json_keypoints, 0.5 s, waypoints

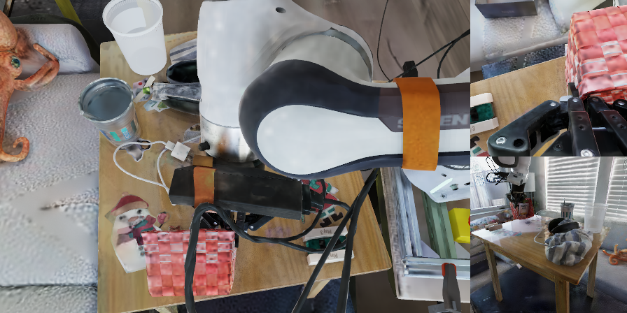R 466 275 111, 0 46 -89, 100 -7 -3, 4. Camera 452 415 660, 3 -45 -89, -100 -5 -1
{"arm": {"points": [465.5, 219.3, 217.3, 454.2, 275.6, 111.3, 477.8, 273.9, 110.4]}}

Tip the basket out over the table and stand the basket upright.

{"arm": {"points": [475.6, 151.7, 182.9, 461.3, 247.7, 111.6, 481.1, 246.8, 109.1]}}
